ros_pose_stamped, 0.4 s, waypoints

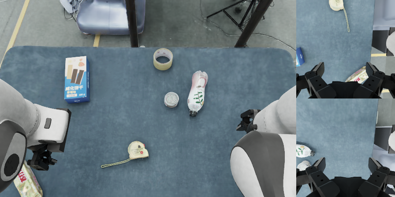R 327 -255 296, -2 1 -100, -100 1 2, 85. L 323 255 291, -3 1 -100, -100 1 3, 85. Camera 215 -7 867, 40 2 -92, 2 -100 -1
right_pose: {position: {x: 0.3274, y: -0.2550, z: 0.2963}, orientation: {x: 0.704, y: -0.710, z: -0.011, w: 0.004}}
right_gripper: {position: 0.0849}
left_pose: {position: {x: 0.3232, y: 0.2546, z: 0.2913}, orientation: {x: 0.704, y: -0.710, z: -0.014, w: 0.007}}
left_gripper: {position: 0.0849}

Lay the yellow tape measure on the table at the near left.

left_pose: {position: {x: 0.3302, y: 0.2159, z: 0.2654}, orientation: {x: 0.718, y: -0.695, z: -0.035, w: -0.011}}
